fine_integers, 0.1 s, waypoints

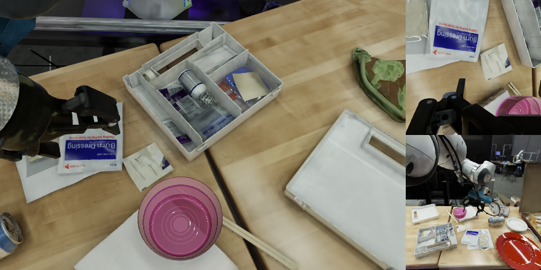R 529 -35 142, -23 27 -94, -24 92 32, 88. Camera 729 113 554, -45 2 -89, 0 100 2
52890,-3497,14224,4072,-28869,-4462,8781

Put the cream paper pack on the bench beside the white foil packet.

53149,-3428,14184,4024,-28885,-4455,8820
